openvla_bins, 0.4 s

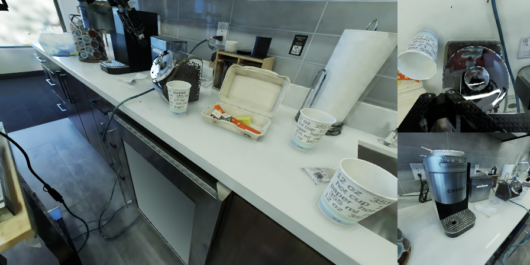R -200 -311 559, 27 65 71, -55 -50 67, 70. Camera 302, 9 -82 -56

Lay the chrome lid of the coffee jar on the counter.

140 143 143 126 125 129 201
